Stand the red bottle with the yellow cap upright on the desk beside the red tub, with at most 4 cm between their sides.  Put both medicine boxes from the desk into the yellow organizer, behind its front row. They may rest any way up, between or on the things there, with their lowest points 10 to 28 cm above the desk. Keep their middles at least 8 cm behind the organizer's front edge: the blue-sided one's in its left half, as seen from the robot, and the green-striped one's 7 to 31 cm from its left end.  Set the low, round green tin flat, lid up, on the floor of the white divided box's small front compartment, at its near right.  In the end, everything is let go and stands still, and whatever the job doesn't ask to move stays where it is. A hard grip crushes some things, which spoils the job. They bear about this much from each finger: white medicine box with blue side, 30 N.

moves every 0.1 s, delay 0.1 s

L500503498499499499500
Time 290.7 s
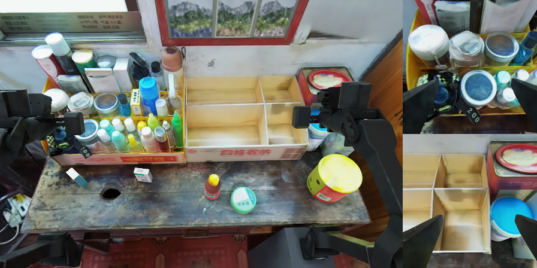C557 R590642369498565576600499504086 L398642361498567575600500502087

L501513494496496497500
L502526487493492495500
L501536479490487494500
L500543473488483494500
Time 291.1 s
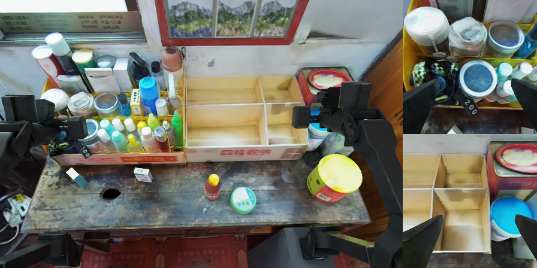C557 R590642369498565576600499504086 L399647359497570571600497507087

L499548468488481494500
L497550464488480495500
L495548462489480497500
L493543463491480499500
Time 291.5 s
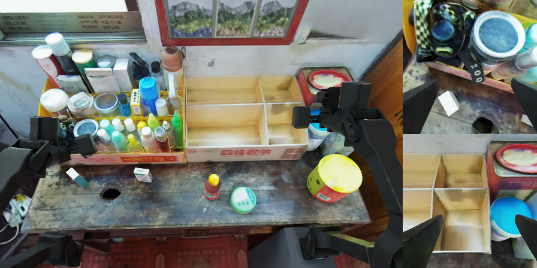C557 R590642369498565576600499504086 L398667345484583554593494536087

L492538466493482500500
L492532470495484501500
L493523477497488502500
L496513486498493501500
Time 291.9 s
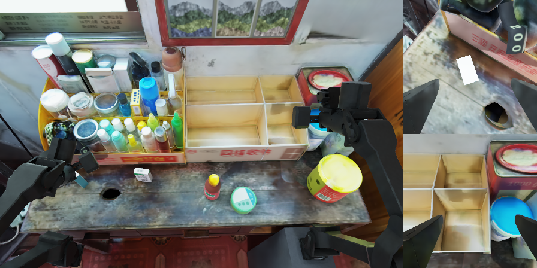C557 R590642369498565576600499504086 L395681332471587541582500558087

L498505495
hold
hold
hold
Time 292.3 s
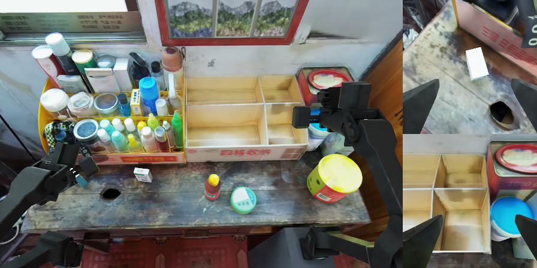C557 R590642369498565576600499504086 L394683330469587538579501562087

hold
R496502499499499500500
R485510496497496501500
R471519490495493501500
R458529482492489502500
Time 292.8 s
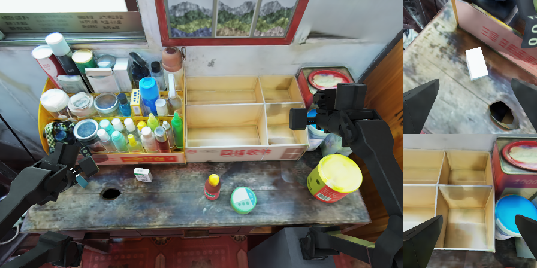C557 R586645368494567574600500508086 L395683330469587538579501562087

R449534474490486502500
R445541465488485500500
R444544456487483499500
R448547449487482497500
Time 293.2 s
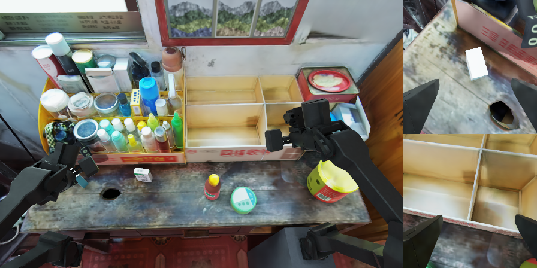C557 R566659356480577561596503527086 L395683330469587538579501561087

R455546443487482496500
R463545439488482495500
R474542439489483493500
R483538443491484493500
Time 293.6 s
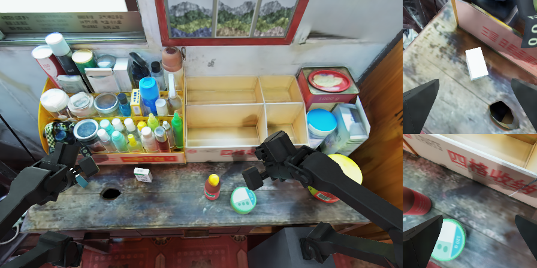C557 R549677333472587540586505550086 L395683330469587539579501561087

R490533450493486493500
R496527459495488494500
R500519470496491495500
R501511482497495497500
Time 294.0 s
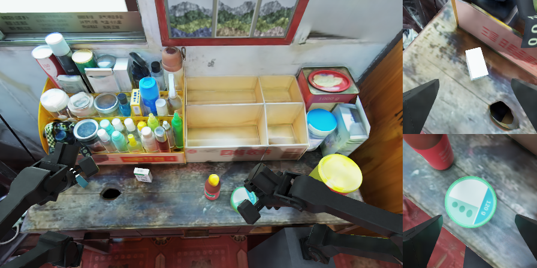C557 R546688315474593527577503564086 L395683330469587539579501561087

R500503494
hold
hold
hold
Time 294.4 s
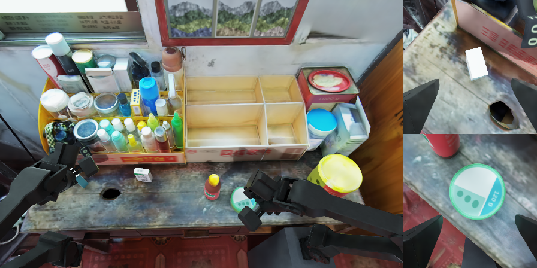C557 R546691311476594524574502568086 L395683330469587539579501561087

hold
R500505500 L499505502501500501495
R499510501 L498509505501499501495
R499513501 L498512506501498501492
R499513502 L497512507
R499512502 L496512507501498501491
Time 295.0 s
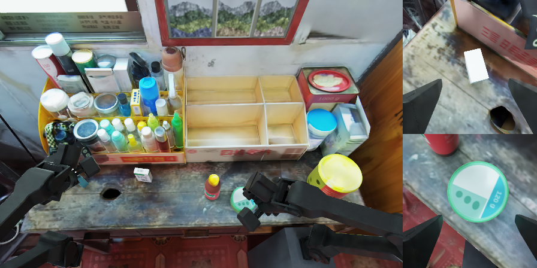C557 R546695312475594524574502567086 L394686332468586539578501562076

R499513502 L496512507501497501500
R498512502 L496512506501498501491
R497512503 L496512506
R496510504 L496512506500499500495
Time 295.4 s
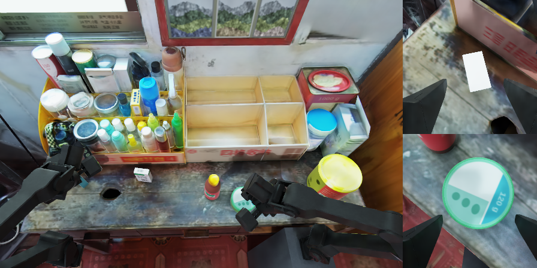C557 R545700312476594524574502567086 L392691334466585540576501564066

R496508505 L496512506
R496505504 L496510505500500500495
R496504504 L496509505500500500495
R497502504 L497508504500500500490
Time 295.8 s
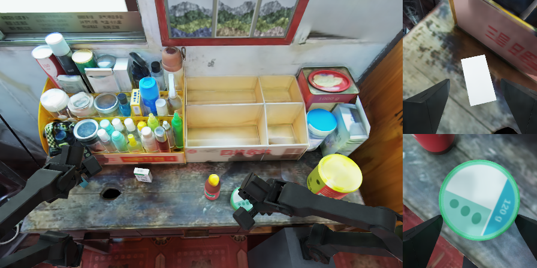C557 R544702314476594524574502567086 L391695336465585540576501565061

R497501504 L498506503500500500495
R498500502501500500495 L499503502500500500495
R499499501501500500495 L499501500500500500490
R500500500500500500490 L500500500500499500490
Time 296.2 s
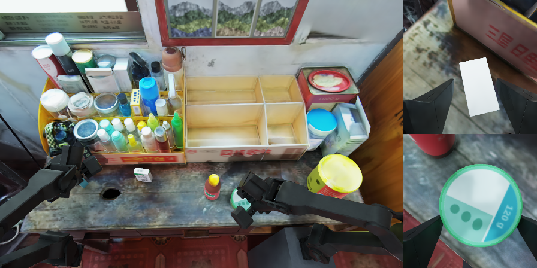C557 R543703315476594524574502567084 L390697337466585540576501565046

R500500500500500500490 L500500500500499500490
R500500500500500500490 L500500501500500500490
R500500499500500500490 L500500500500500500490
R500500500500500500495 L500500500500500500490
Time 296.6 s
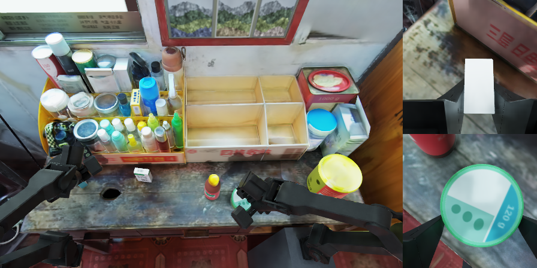C557 R543703315476594524574502567081 L390698337465585539576501565023

R500500500500500500495 L500500500500500500490
R500500500500500500495 L499500500500500500491
R499500500500500500505 L500500500500500500492
L500500500500500500495
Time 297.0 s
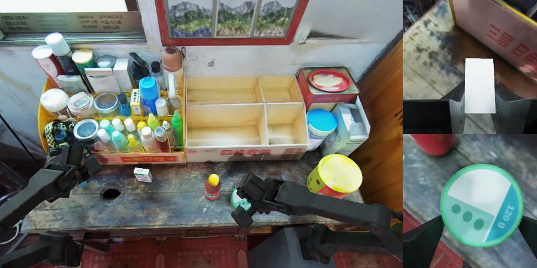C557 R543703315476594524574502567081 L390698337465585539576501565016

L500500500500500500493
L500500500500500500495
L500500500500500500495
R500495500 L500494499500500500505
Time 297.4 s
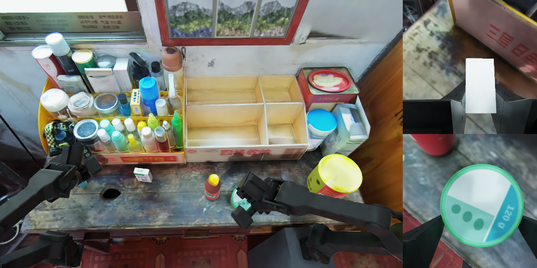C557 R543703315476594524574502567081 L390698337465585540576501565015

R501491500 L500489499
R500489499500499500500 L500486498500502500500
R500489499500497500500 L500486498500504501500
R500489498500495500500 L500486497500507501500
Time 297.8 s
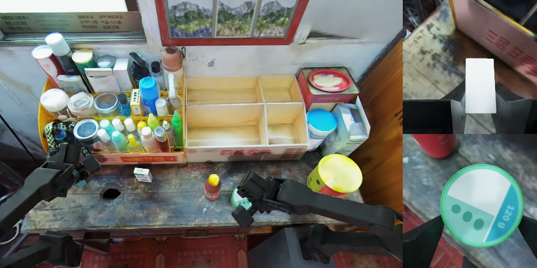C557 R543700315476594524574501568081 L390694337466585540577501564015

R500489497500494500500 L500486496500508500500
R500489497501494500500 L501486495500509500500
R499489497501494501500 L501486495501509500500
R499490496500494500500 L501487494501509501500
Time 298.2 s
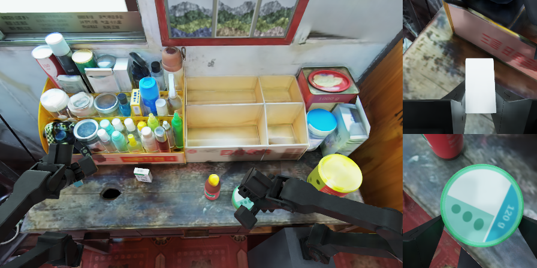C557 R543696314474594523568501573081 L390688335471585543584501555015

R500490496500494500500 L500487493500509501500
R500489496500494500500 L501488493500508500500
R500490495500494500500 L501488492500508500500
R499489495500494501500 L501488492500509501500
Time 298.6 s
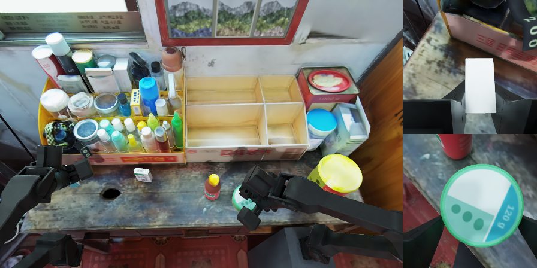C557 R543692313473594521562501578081 L391683332476585547590501544015

R500490495500494500500 L500488492500509501500
R500490495500494500500 L500489491500509500500
R500490494500494500500 L500489491501508500500
R499490494500494501500 L501490491500509500500
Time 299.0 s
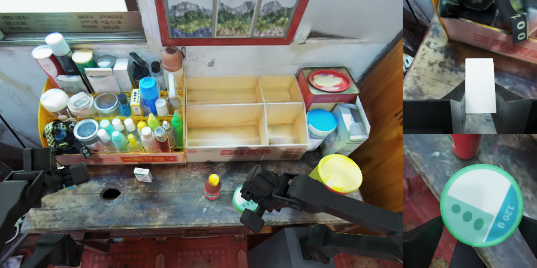C557 R543688311471594518555501583081 L391679328481585549594501533016

R500491493500494500500 L501490490500509501500
R500494496500497500500 L500493494500505501500
R500498498 L501497498
hold
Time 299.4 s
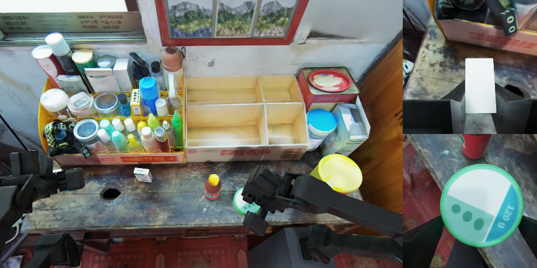C557 R543685309470594516550501587081 L391676325486585551597502524016

hold
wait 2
L500498501
L499492505
L499482511501501500500
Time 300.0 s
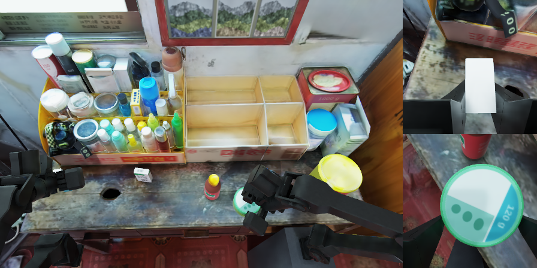C557 R543685309470594516550501586081 L391676325486585551597502524016

L497473516
L496467520502500500500
L495463524502500500500
L495460527503501500500
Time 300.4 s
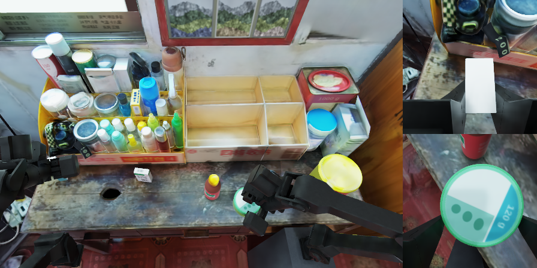C557 R543685309470594516550501586081 L390666331486584552597502524016

L493458530
L492459532502501501500
L491460534503501501500
L491463534503501501500
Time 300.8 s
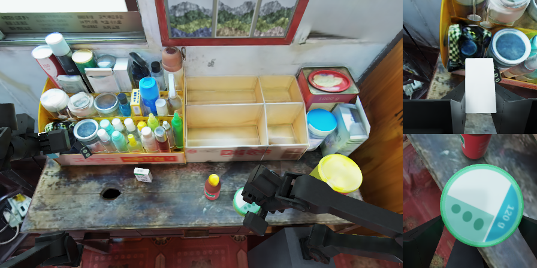C557 R543685309470594516550501586081 L386648345485582555597501524016

L490466532
L490471530502501500500
L490476528502501500500
L492481525502501501500
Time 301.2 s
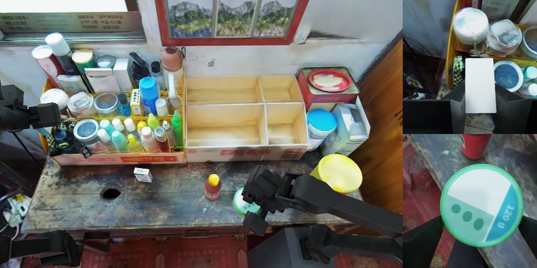C557 R543685309470594516550501586081 L382636358486581558597501523016

L493485519
L494489514
L497494509
L499498504
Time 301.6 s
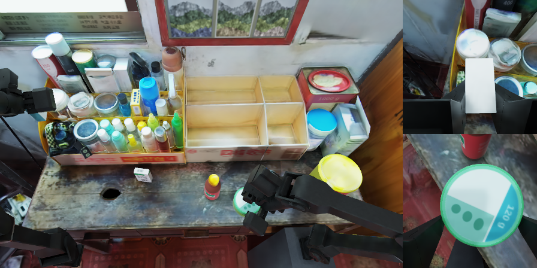C557 R543685309470594516550501586081 L379630365485580559597502522016

hold
hold
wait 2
R500498504500501500500
R500492513500505500500
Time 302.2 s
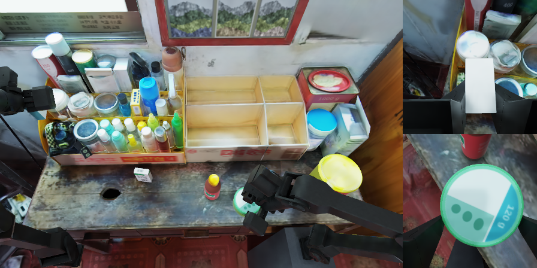C557 R543685309470594516551501586081 L379630366485580559598502522016

R501484526501511500500
R503478539500517500500
R508473550500521500500
R515471558500524500500
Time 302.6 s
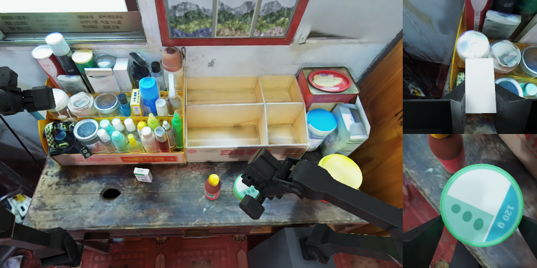C557 R543680318472594520562501579081 L379630366485580559598502522016

R523470563500527500500
R532471566500528500500
R541473565500528500500
R548475560500527500500
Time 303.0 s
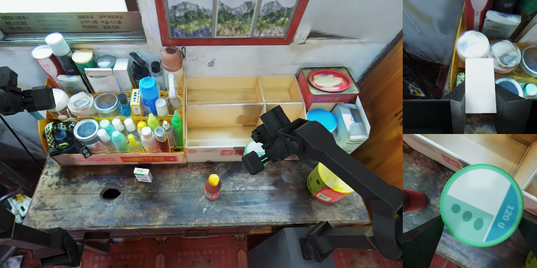C557 R553667346483594530588501547081 L379630366485580559598502522016

R553479553500526500500
R552483544500524500500
R547487534500520500500
R537490524500514500500
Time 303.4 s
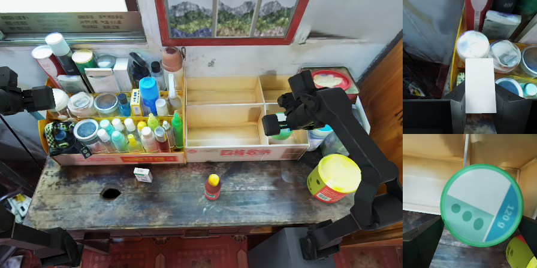C557 R573659366494594534599501514081 L379630366485580559598502522016

R523495514499508500500
R509499505499503500500
hold
hold
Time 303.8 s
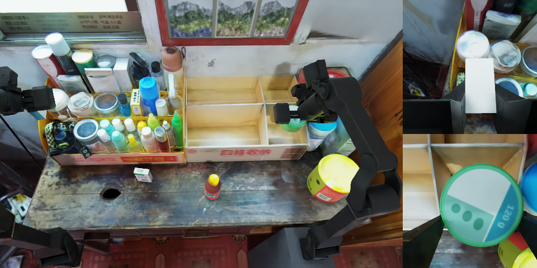C557 R581657371498594534600501503081 L379630366485580559598502522016

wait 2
R500505501 L499500504
R501510502 L499501508
R500514502 L498502510
R500513502 L498502510
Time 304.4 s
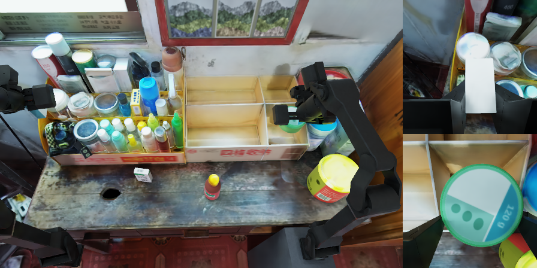C557 R581660372498594534600501503081 L378630368485580559598502522016

R500513502 L498502511
R500513502 L498501511
R501513501 L498501511
R500513501 L498502510
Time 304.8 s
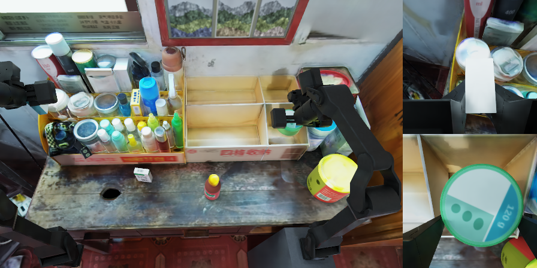C557 R581665372498594534600501503081 L377631372485580559598502522016

R500513501 L498502510
R500512502 L498502511
R501513501 L498502511
R500513500 L498502510
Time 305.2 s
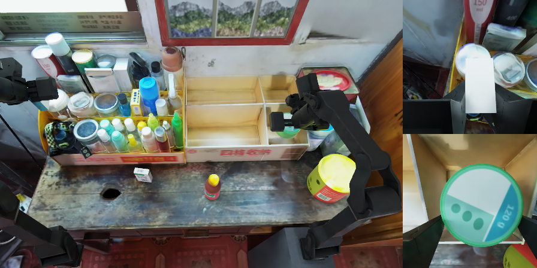C557 R582671373498594534600501503081 L376632376485580559598502522016

R500513500499500500500 L498503510
R500513500 L499502510
R500513500498500500500 L498503511
R500514500 L498503511
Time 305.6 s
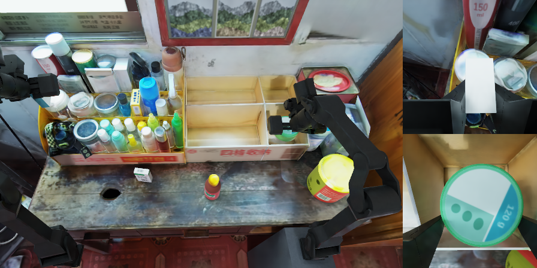C557 R582676373498595533600501503081 L376633380486580558598502522016

R500513500498500500500 L498503510
R499514500 L498503510
R500513500498500500500 L499503510
R500513500 L498503510
